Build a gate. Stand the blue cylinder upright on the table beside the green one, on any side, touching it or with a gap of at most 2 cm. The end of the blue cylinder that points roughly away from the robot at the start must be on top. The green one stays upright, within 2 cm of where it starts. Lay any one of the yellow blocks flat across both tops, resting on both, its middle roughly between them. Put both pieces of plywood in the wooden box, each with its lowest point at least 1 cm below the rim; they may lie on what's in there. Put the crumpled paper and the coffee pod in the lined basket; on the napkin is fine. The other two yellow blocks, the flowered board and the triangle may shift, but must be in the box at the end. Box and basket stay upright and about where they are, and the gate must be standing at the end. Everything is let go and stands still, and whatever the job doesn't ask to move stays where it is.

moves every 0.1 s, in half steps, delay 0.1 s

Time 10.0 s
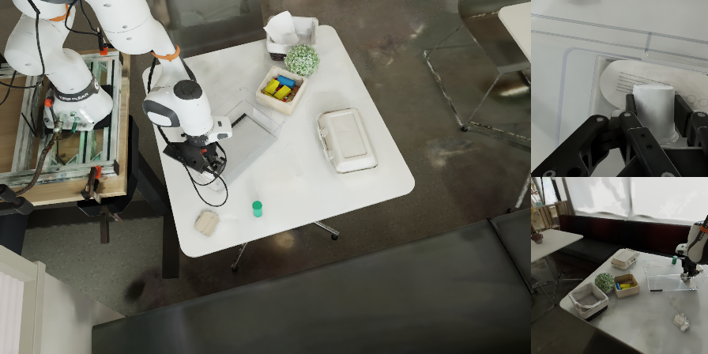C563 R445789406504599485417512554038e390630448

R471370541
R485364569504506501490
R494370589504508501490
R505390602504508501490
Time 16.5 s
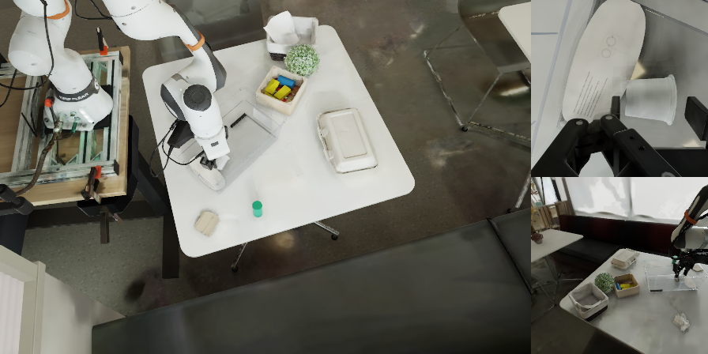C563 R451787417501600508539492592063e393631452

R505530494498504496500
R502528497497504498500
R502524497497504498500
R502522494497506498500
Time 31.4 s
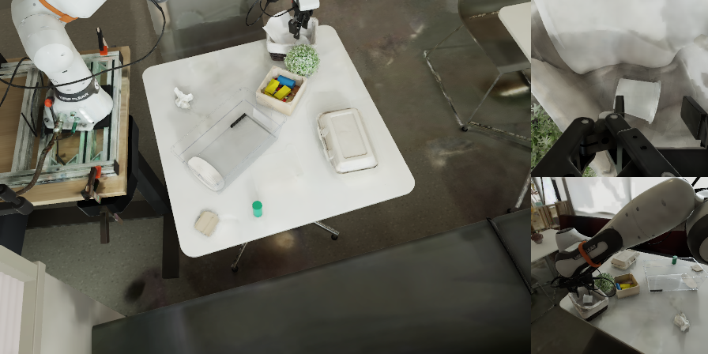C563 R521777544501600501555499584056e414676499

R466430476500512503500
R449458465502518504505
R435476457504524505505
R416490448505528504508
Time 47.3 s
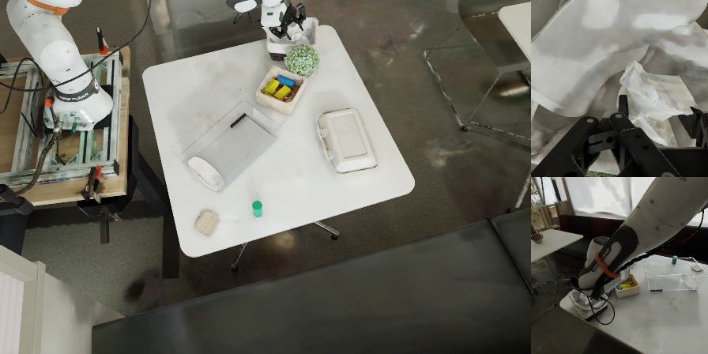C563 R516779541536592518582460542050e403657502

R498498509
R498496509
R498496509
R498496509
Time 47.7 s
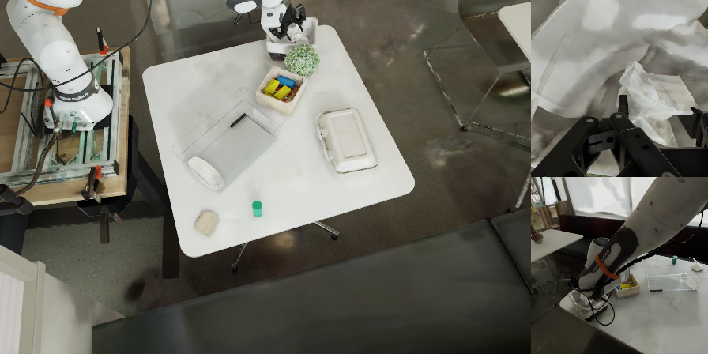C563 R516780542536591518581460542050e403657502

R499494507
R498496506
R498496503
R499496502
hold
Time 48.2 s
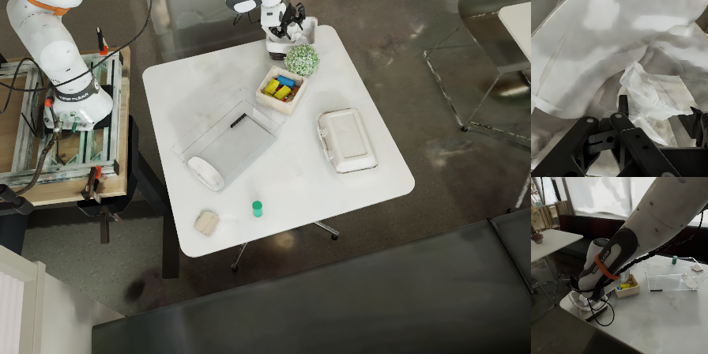C563 R516780543537591518581459542050e403657502

hold
hold
hold
hold
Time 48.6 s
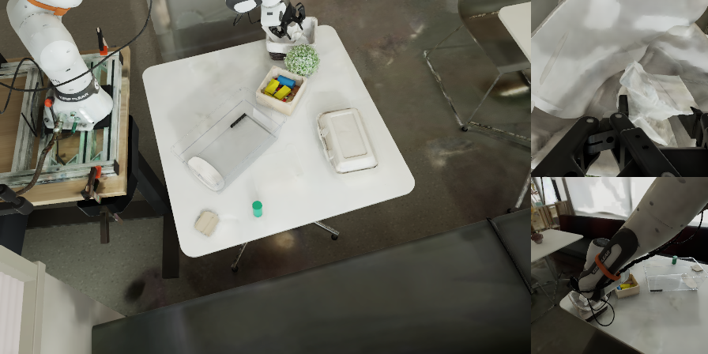C563 R516780543537591518581459543050e403657502

hold
hold
hold
R500498497499500502514
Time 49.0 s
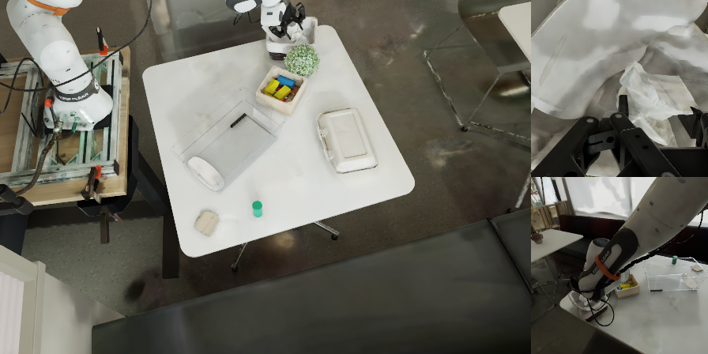C563 R516780543537591518581459542050e403657502

R500498497499500502512
R498498499499500502512
R498498499499500502506
R498500496
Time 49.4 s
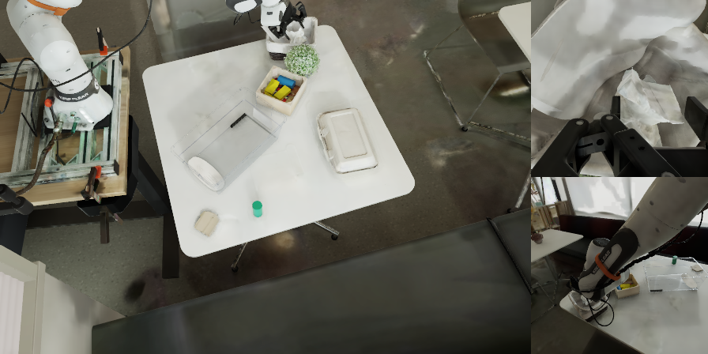C563 R516779543537591518581459542062e403657502

hold
hold
R496502499
R496500502
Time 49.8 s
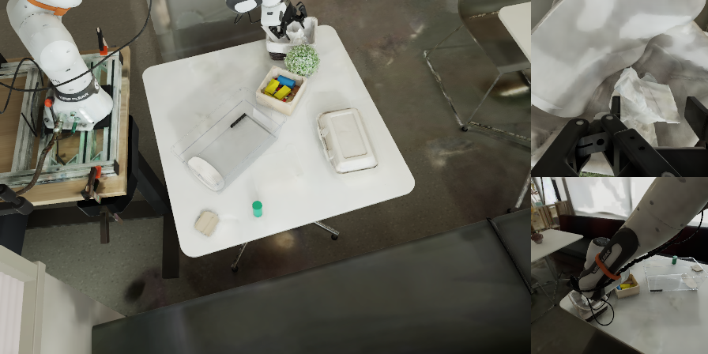C563 R517779542537591517581459542062e403657502

R496500502
hold
R496474502
R492448501
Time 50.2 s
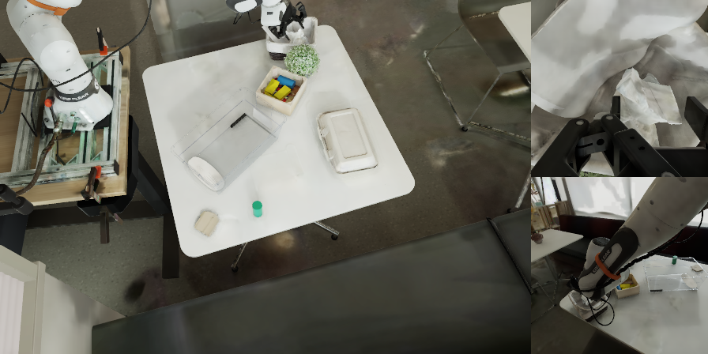C563 R516779543536592517581460543062e403656502

R490428500
R487418497502502501500
R484426485503506502500
R481438473505508504500
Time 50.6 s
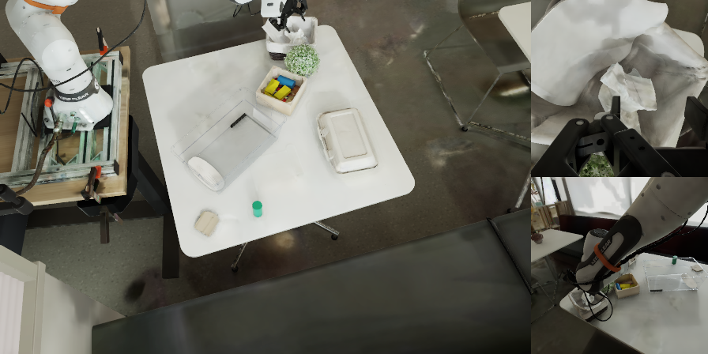C563 R517770543537591517581459542062e400652502

R477452457507514508500
R476460449508518509500
R473460436511522511505
R471456427514524511505
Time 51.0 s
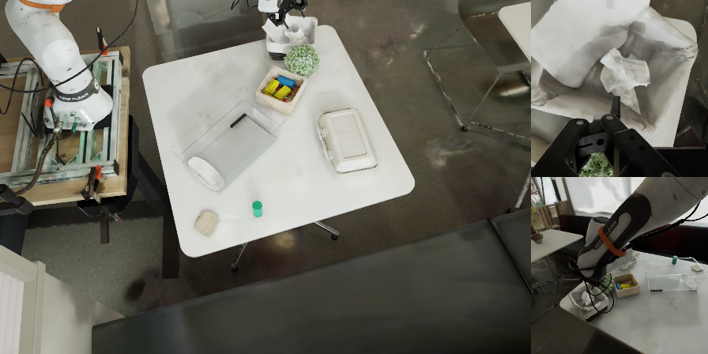C563 R515761536535592517586461534063e396644497

R468452420517526513500
R474464442515518509500
R473462444515518509511
R471460442515520509511
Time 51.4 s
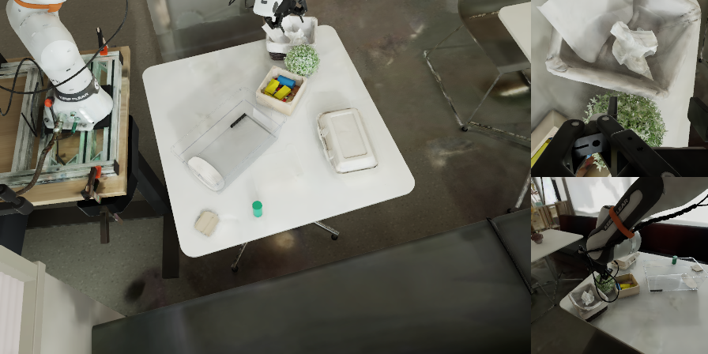C563 R512755525532593518591465523070e393638492

R469458433517524511508
R476464449514518508500
R477470442515522509500
R476476436517526511500
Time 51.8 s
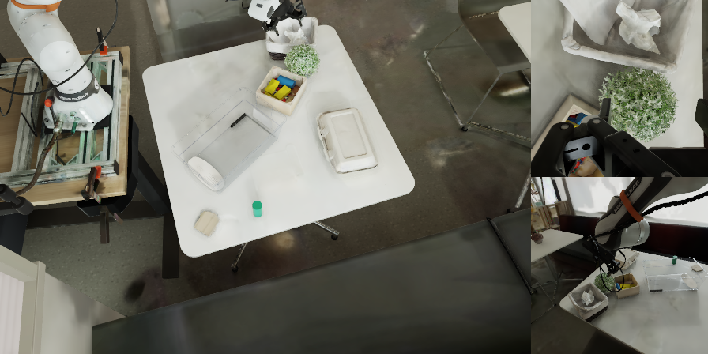C563 R509750515529594520594469512078e390633487

R479482436517526511500
R482494435517528511500
R485506441517528511500
R490516454515526509500
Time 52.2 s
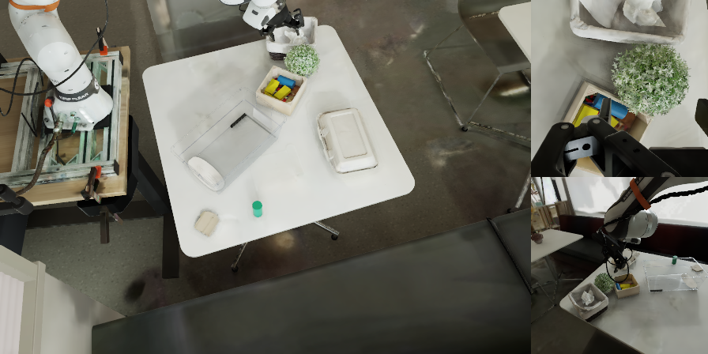C563 R506749505525594522597475497078e388630482

R497524465514522508500
R501536473514526511500
R501550476515532514500
R507572478516536515500
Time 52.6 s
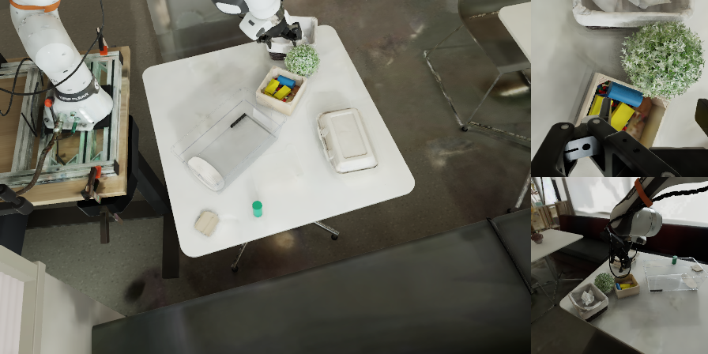C563 R503753499522594524597482484078e390631481

R512592479517538518500
R515584484513532513500
R522582492511528511500
R530574500511524509500
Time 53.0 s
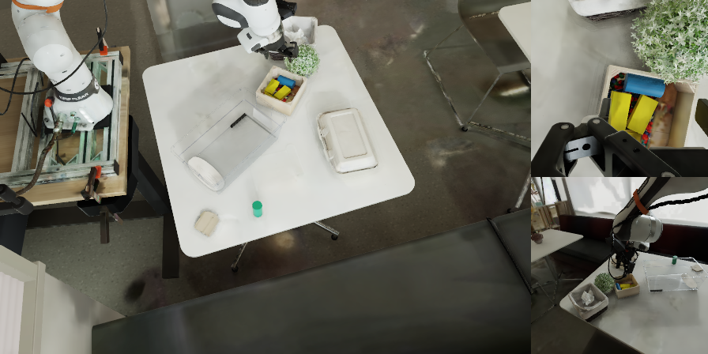C563 R500763495518595526595491469078e393634481

R532568504511522506500
R532550507510516503500
R532544507509514502500
R532538507507512501500
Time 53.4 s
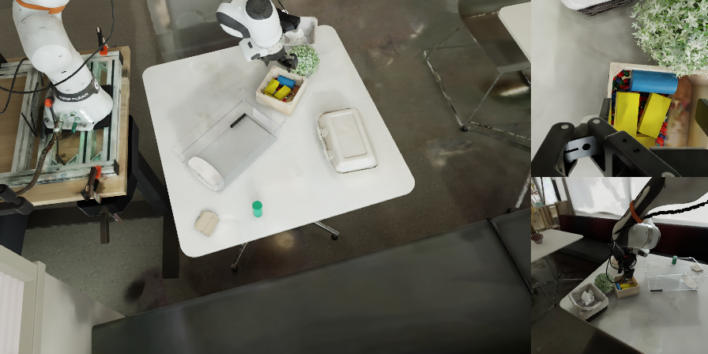C563 R500772494515595527592497460078e398638482

R531536506507512501500
R529532508508510499500
R528530506508508499500
R528530506507508498500
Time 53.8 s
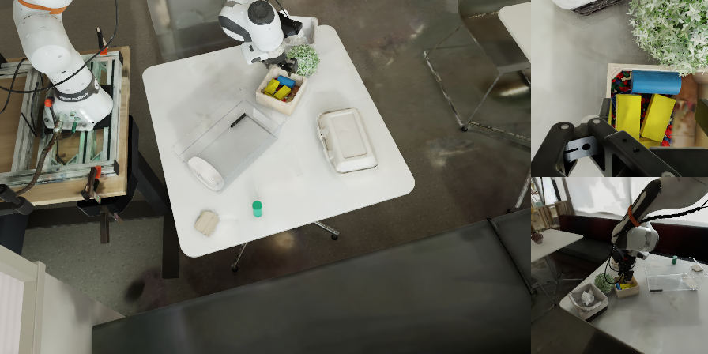C563 R501775494515595528590499456078e400640482

R529526505507506498500
R528524506507506498500
R528524506507506498500
R530520503505506496500
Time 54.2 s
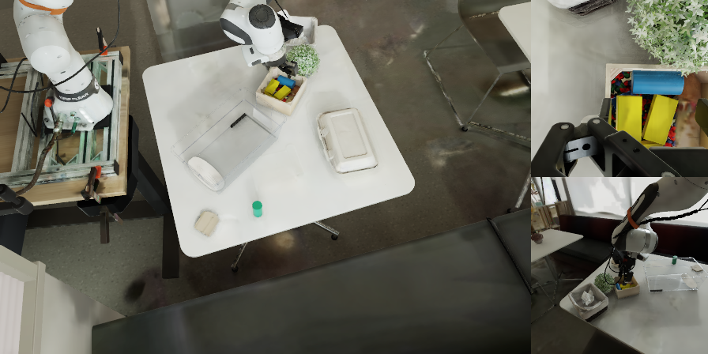C563 R501777494514595528589500455078e401642482

R532518502505504496500
R532514502505504496500
R530512503505504496500
R526512505505504496500
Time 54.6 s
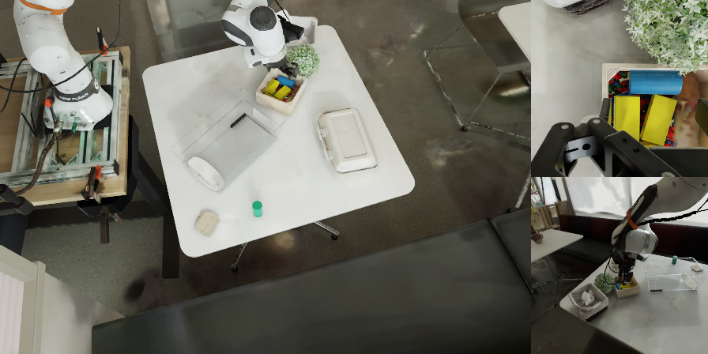C563 R502777494514595528589500454078e402642482

R525512507504504498500
R524512506504504498500
R524512506504504498500
R522512504
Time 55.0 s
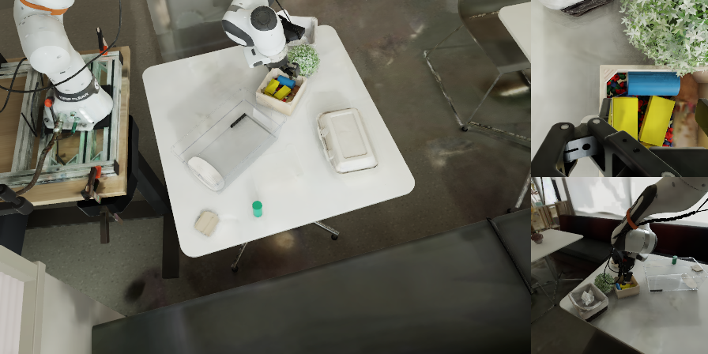C563 R503778494515595529589500454078e402643482

R516510502
R510506500
R504502501
hold
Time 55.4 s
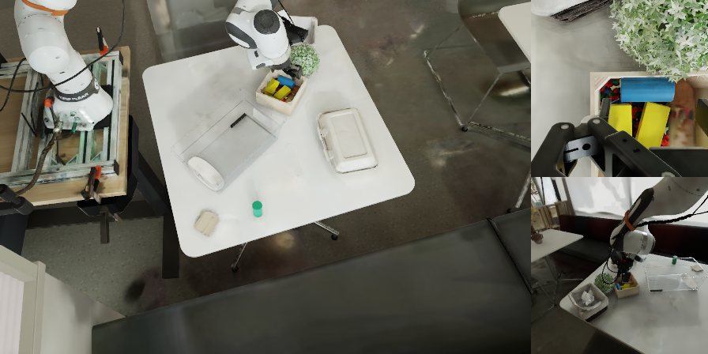C563 R505780494516594530588501452078e404645482

R497496500
R497496500
R496496499
R496496499
R496496499
R496496499
R496496499
R496496499
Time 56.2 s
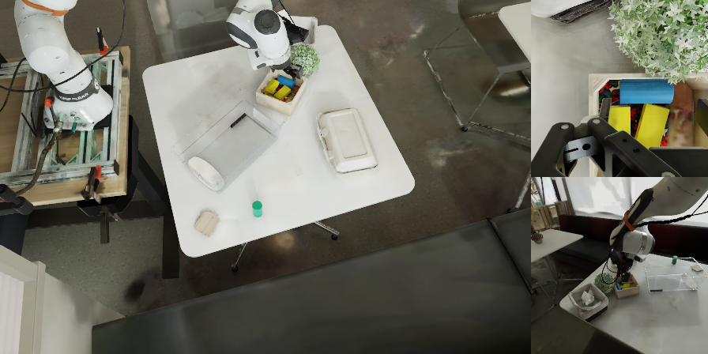C563 R506779494516594530588500453078e405645482

R494498498494498501500
R494500498489498504500
R495508496488498506500
R499514494487500507500
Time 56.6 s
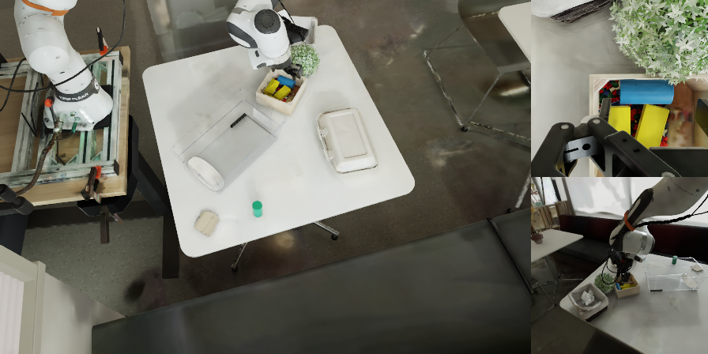C563 R506779495515594529589500453078e404645482

R502526494489502507500
R506536495491502505500
R512544494491502505500
R518548496492502504500
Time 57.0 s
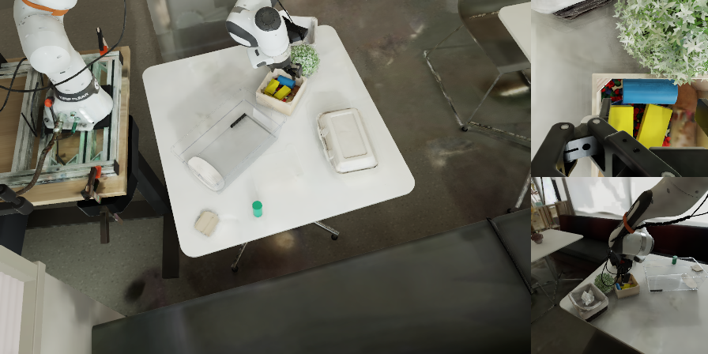C563 R505781495514595527589500454078e405646484

R521548499493504502500
R521544499495504504500
R520538500496504502500
R522534502496504502500
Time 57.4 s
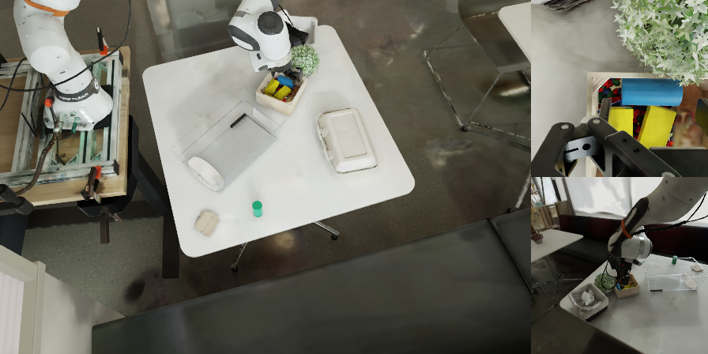C563 R506786495513596526589500455078e407649485

R522532502
R522526502
R519524502497506500500
R517522501497506500500
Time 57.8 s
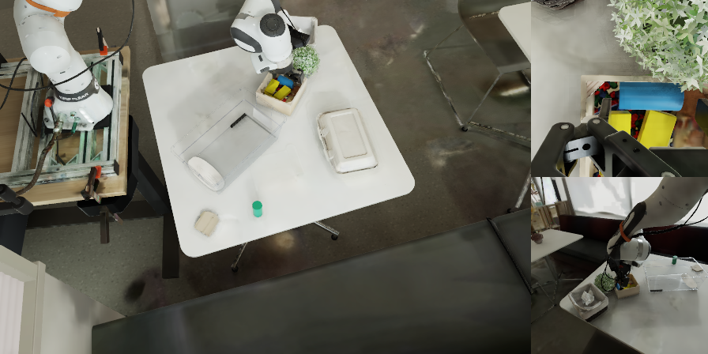C563 R506788495512596526589500455078e408652486

R513520503497506500500
R509518505497506500500
R509516502497506500500
R510514500497506500500
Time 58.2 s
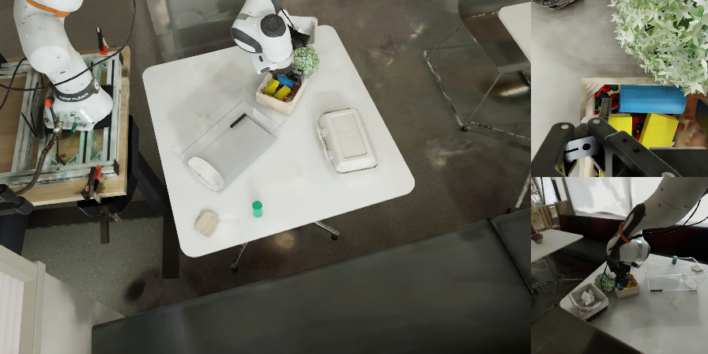C563 R506789496512596526590501455078e409652486

R511512499497506500500
R511512499497506500500
R511512499497506500500
R511512499497506500500
R511512499
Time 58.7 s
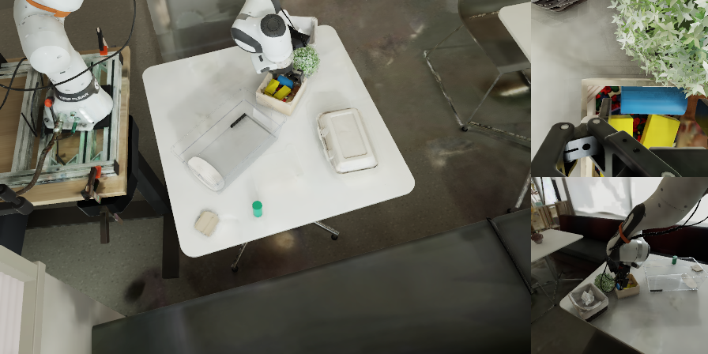C563 R506789496512596526589501454078e409653486

R510510497
R507508498
R502504497
hold
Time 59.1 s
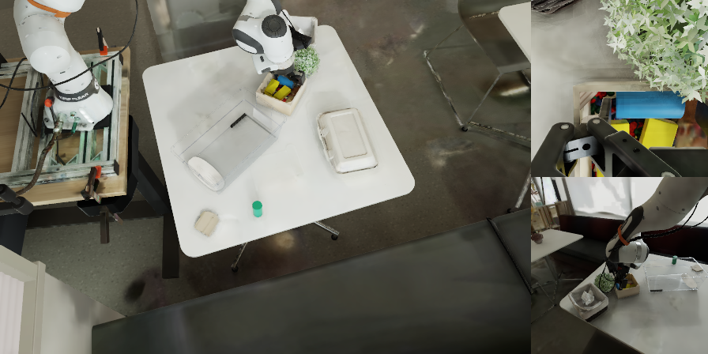C563 R508791496513596524588500453078e410654486

hold
R498496499
R498496499
R497496500
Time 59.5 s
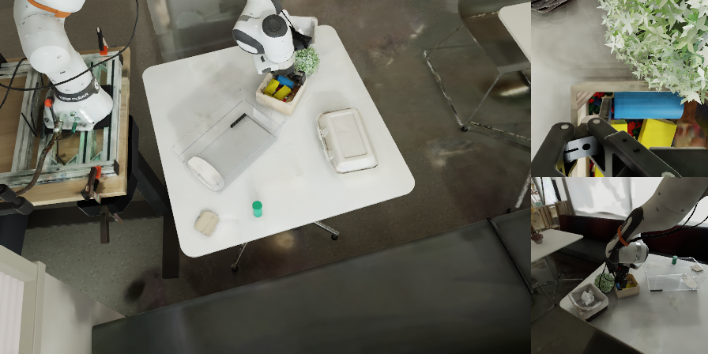C563 R508791496513596524588500453078e410654486

R497498500
R497498500
R497498500
R497498500
R497498500500500500460
R497496500500500500460
R497496500500500500460
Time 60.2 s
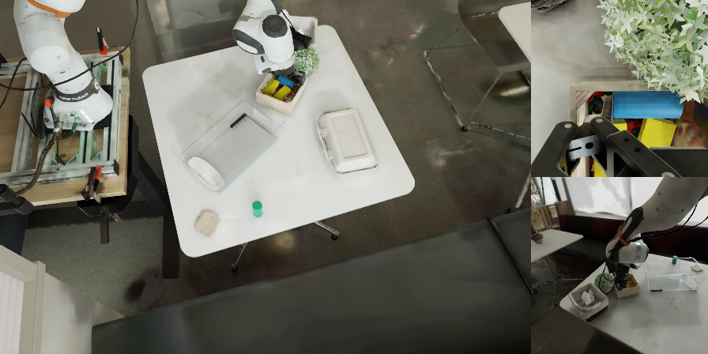C563 R508791496513596524588500453064e410654486

R497496500500500500460
R497498500500500500460
R497498500500500500460
R497498500500500500460
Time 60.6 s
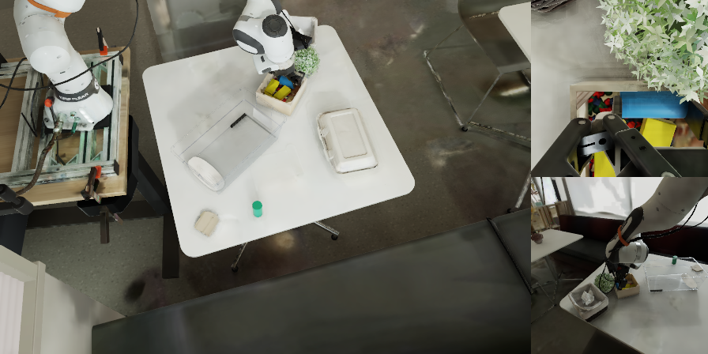C563 R508791496513596524588500453060e410654486

R497498500
R497498500
R497498500
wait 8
R494484498
R490466497
R484446488
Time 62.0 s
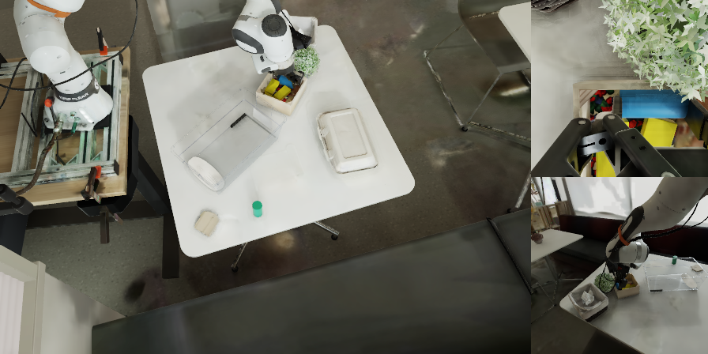C563 R507790496513596524588500453060e409652486

R479430478
R467416467500498500490
R455406463500494503490
R425406473502488504490
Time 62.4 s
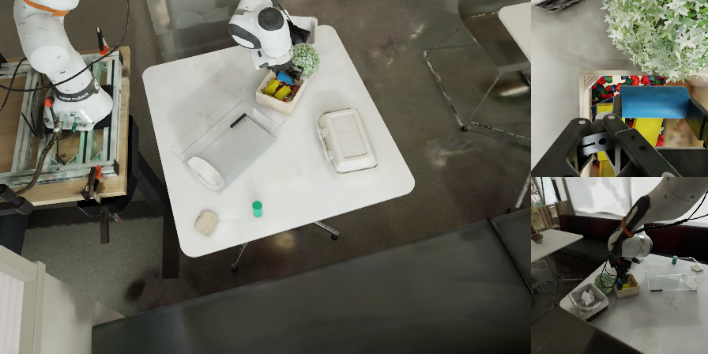C563 R506781493514596524588498453060e405646484

R403410485502484504490
R385436505502480504490
R377458519502478504490
R393478521502480504490
